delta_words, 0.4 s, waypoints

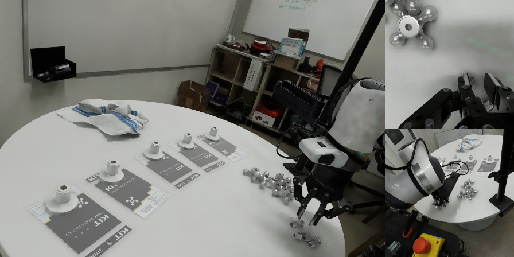R 384 379 486, 2 100 1, 79 -1 -61, 25. Camera 403, 11 41 91, 97 -25 0

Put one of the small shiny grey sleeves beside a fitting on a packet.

R left 3 down 5 near 1 cw 1 tipleft 1 open 1
